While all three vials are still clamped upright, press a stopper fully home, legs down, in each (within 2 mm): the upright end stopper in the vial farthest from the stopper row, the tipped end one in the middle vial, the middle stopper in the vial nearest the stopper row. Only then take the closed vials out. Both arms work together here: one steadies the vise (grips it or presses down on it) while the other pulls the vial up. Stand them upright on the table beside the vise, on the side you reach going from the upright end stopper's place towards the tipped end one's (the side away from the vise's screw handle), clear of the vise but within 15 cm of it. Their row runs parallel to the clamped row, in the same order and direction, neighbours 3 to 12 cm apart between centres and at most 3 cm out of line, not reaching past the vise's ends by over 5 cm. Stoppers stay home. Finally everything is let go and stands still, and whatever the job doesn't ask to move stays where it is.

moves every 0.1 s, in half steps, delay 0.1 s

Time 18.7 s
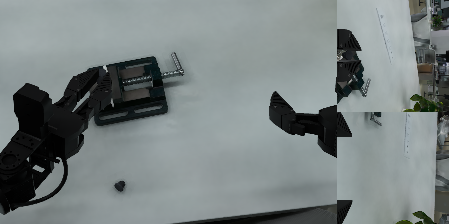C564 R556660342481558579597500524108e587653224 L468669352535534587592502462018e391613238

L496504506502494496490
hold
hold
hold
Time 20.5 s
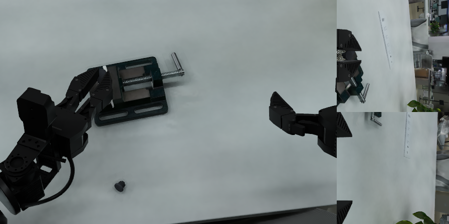C564 R556660342481558579597500524108e587653224 L467672355533532589594500465018e393617239

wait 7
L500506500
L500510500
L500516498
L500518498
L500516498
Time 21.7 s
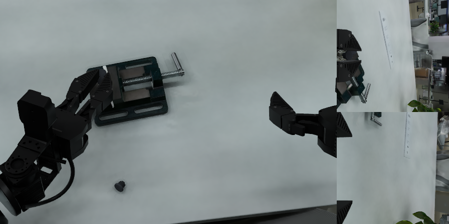C564 R556660342481558579597500524108e587653224 L467674354533531589594500465018e394618239

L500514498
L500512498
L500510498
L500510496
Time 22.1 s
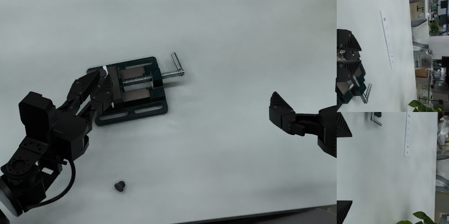C564 R556660342481558579597500524108e587653224 L467675354533531589594500465018e394618240

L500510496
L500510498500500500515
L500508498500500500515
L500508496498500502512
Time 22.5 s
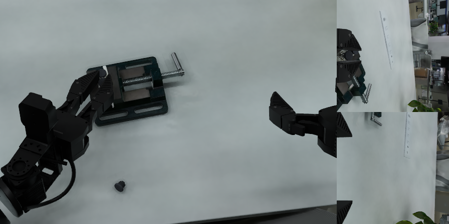C564 R556660342481558579597500524108e587653224 L467675354533531589594500465023e395619240

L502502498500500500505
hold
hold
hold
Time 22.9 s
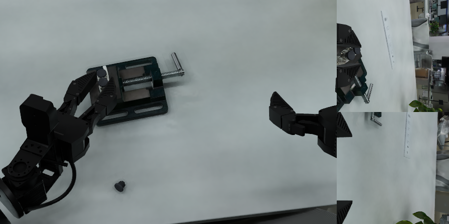C564 R556660342481558579597500524108e587653224 L467676354533531589594500465031e394619239

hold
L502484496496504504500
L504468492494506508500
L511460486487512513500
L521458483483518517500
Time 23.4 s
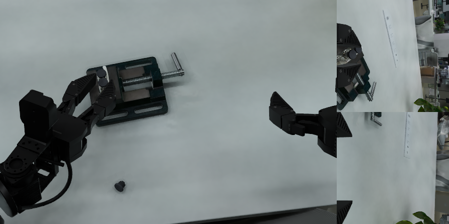C564 R556660342481558579597500524108e587653224 L467675352534538586592502462031e392615239

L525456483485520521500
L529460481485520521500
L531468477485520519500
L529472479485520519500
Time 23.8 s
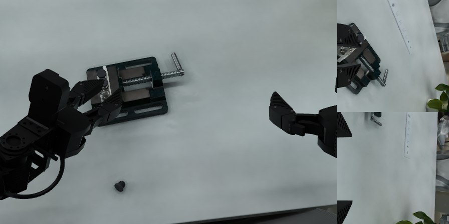C564 R556660342481558579597500524108e587653224 L471672346538557573585510449031e389605241

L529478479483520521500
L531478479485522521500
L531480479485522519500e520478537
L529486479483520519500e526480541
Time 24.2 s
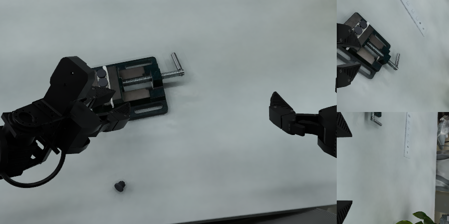C564 R556660342481558579597500524108e587653224 L476673339537573558575514435031e391599248

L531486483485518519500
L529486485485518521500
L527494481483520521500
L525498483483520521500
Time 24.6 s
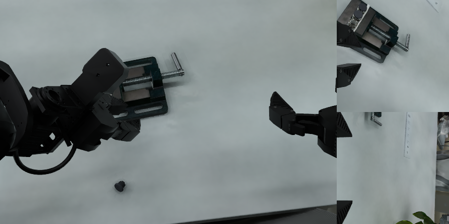C564 R556660342481558579597500524108e587653224 L481674332531586540562514423031e399594257

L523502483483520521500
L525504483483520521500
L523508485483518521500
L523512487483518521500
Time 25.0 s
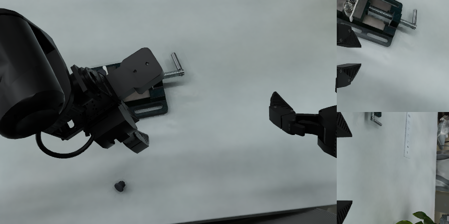C564 R556660342481558579597500524108e587653224 L485677326521595522548510413031e410589268

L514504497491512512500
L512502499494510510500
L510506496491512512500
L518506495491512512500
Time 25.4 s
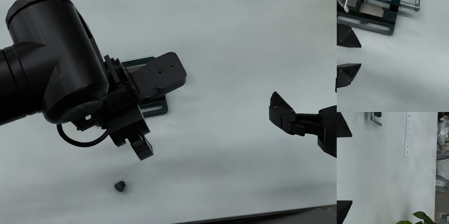C564 R556660342481558579597500524108e587653224 L487681323512599511539505408031e420586274

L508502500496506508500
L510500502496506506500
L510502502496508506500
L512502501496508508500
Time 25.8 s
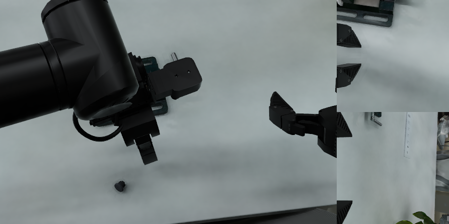C564 R556660342481558579597500524108e587653224 L488683321505600504534502406031e428584277

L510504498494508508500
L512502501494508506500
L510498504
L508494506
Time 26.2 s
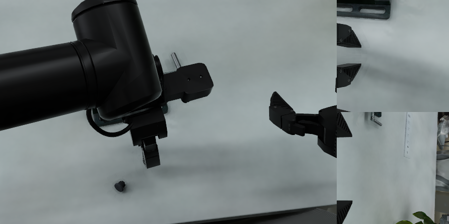C564 R556660342481558579597500524108e587653224 L489685320500600498529499404031e434583279

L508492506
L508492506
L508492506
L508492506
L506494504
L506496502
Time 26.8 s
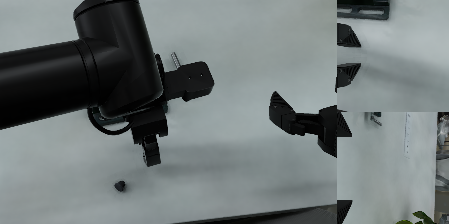C564 R556660342481558579597500524108e587653224 L489685320500600499529499404031e435583279

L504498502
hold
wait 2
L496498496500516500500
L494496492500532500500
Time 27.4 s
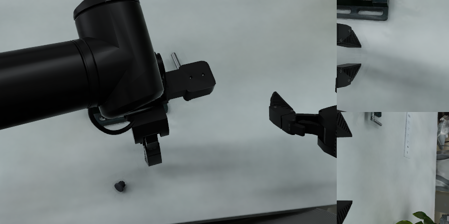C564 R556660342481558579597500524108e587653224 L490684321501600499526499404031e434582279

L487496487500538502500
L485498487500538502500
L484498489500538502500
L484498489500538502500
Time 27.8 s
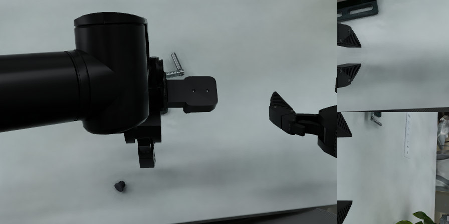C564 R556660342481558579597500524108e587653224 L489683319501600500499500400031e432577278

L485498487500536502500e476494493
L485498487500536502500e474498493
L493500484498536500500
L491500486498538500500
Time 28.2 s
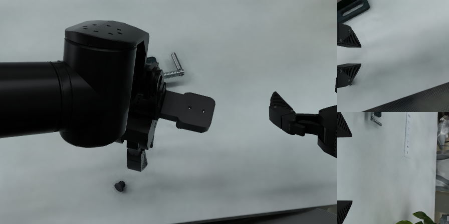C564 R556660342481558579597500524108e587653224 L487682317500600500472500404031e428574276

L486498489500538500500
L484498489500536500500
L487498487498536500500
L485500487498536502500
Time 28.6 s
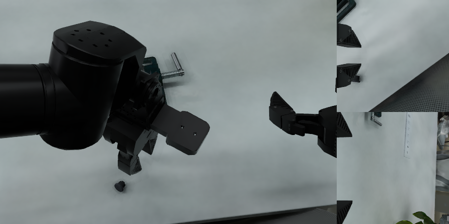C564 R556660342481558579597500524108e587653224 L485681315501600500446500416031e426572275

L484500489500536502500
L486500491500536500500e484506495
L486500491500536500500e484510495
L490500490498536500500
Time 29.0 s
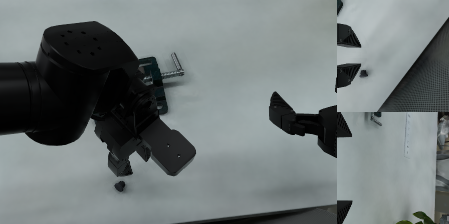C564 R556660342481558579597500524108e587653224 L483681313500600500424500435031e424571274

L491500488498536500500
L486502491500536500500
L488502491500536500500
L488500491500536500500
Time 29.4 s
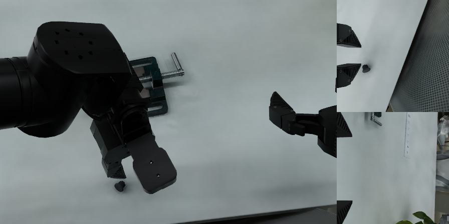C564 R556660342481558579597500524108e587653224 L481681310500600500409500458031e423571274

L488500491500536500500
L488502491500536502500
L490504492500536502500
L490502492500536500500e498510502
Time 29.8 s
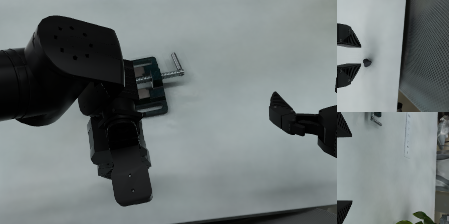C564 R556660342481558579597500524108e587653224 L479681308500600500401500485031e423571274

L490502492500536500500e496512500
L492504490498536498500
L495506488498538500500
L492506490500536500500
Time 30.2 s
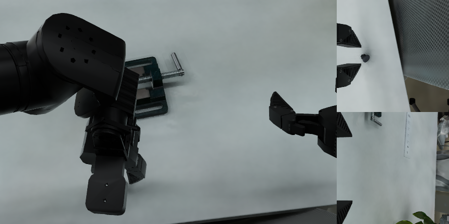C564 R556660342481558579597500524108e587653224 L477681307500600500401500513031e424572275

L496506490500536500500
L494506490500538500500
L497506488498538500500
L495506488498536500500e500516502
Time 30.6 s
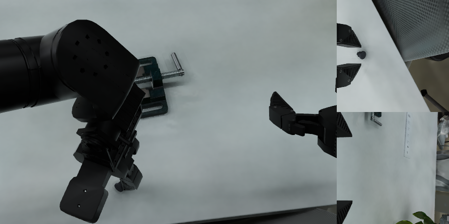C564 R556660342481558579597500524108e587653224 L475682305499600500408499540031e426572275

L496508490500536500500e496520502
L499510488498536498500
L500506490498522498500
L502502494
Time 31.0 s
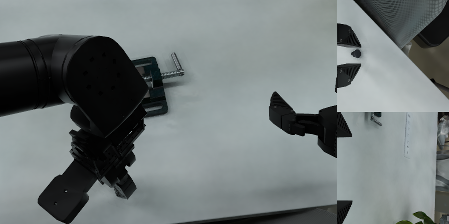C564 R556660342481558579597500524108e587653224 L474684304499600500421499562031e426575276

hold
hold
hold
L498514494500492500500
L496524490500486500500
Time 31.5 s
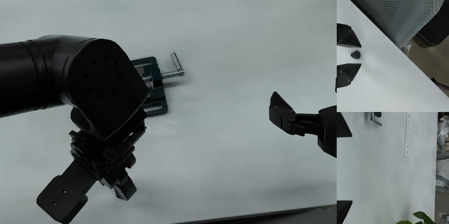C564 R556660342481558579597500524108e587653224 L475684303500600501422500562031e426575276

L494530490498488500500
Re522494501 L496530492498492500500
Re528492501 L498522496
R508504500 L496516498
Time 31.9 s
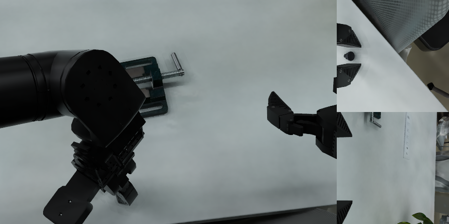C564 R556660342480558579597500524108e588653224 L474689301500600500418500557031e425578276

L498508502500500500478
L498504500500500500478
L498502500500500500484
L498502500500500500492
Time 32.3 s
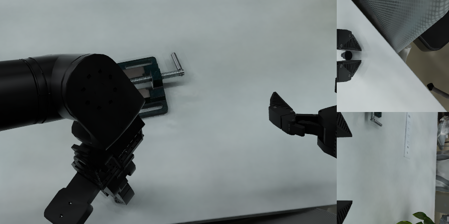C564 R556660342480558579597500524108e590652224 L474690302500600500418500557018e425579276

L498502500500500500492
L498502500500500500492
L498488502500492500490
L498474502498484500490
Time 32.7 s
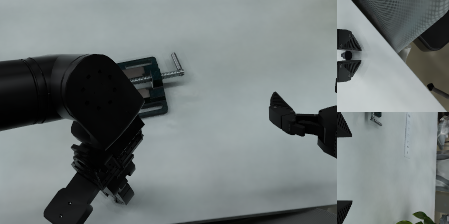C564 R556660342481558579597500524108e591652224 L474690301500600500417501556018e424579276

Re524492503 L500472506496472500490
Re530490503 L500476510494464498490
L495480512494462498490
L495478514496462498490
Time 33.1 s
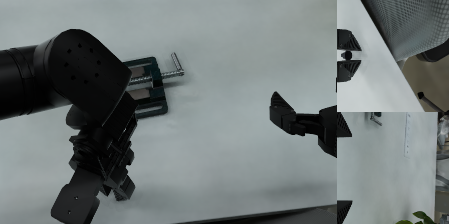C564 R557660342481558579597499524108e594651225 L474685301502600495407504537018e422577275

R496498500 L495478514496464496490e474504489
Re532488504 L495480514494464496490e473508487
Re538486504 L499482514492462494490
R504504500 L501482516494462492490
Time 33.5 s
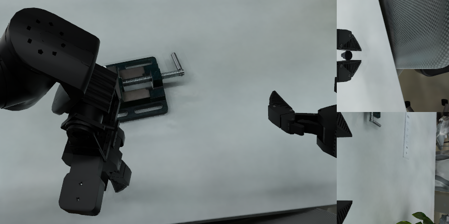C564 R556660342480558579597500524108e596650225 L474681303506599492401507511018e418577272

L497484518494462492490
L497484518494464494490
Re526488501 L495484520494464494490
Re530486501 L495484520494464492490
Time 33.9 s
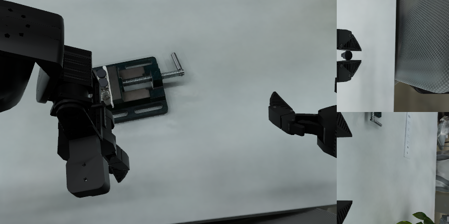C564 R556660342480558579597500524108e598650225 L474678306515598490402513483018e413578270

R504502498 L495486520494464490490
L497486520494464490490
L497488520494464490490
L499488520494464490490e471514479
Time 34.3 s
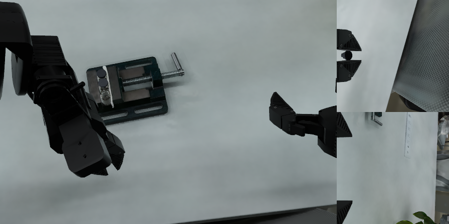C564 R556660342481559579597500524108e600648225 L473675310524597490411518457018e408578266

Re522490503 L499488520495464488490e469516477
Re522488503 L501490518495464486490
L501490520497464486490
L499490520497464486490
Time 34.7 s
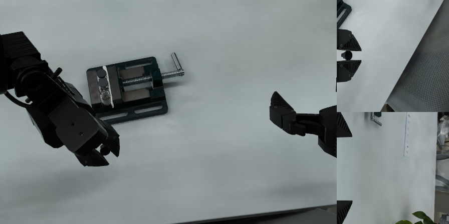C564 R557660342481558579597499524108e603647225 L472673314535594495428523435018e402581262

L499492520495466486490
L499492520495466486490
L499492522497466486490
Re514492503 L499492520497466484490
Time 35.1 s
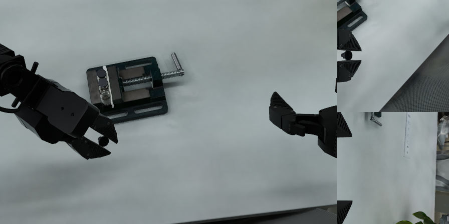C564 R556660342481558579597500524108e603647225 L472672319545589502450527418018e398582257

Re516492503 L499494520497466484490e475520473
L499496520497466484490
L503494520499466482490
L499494520499466482490
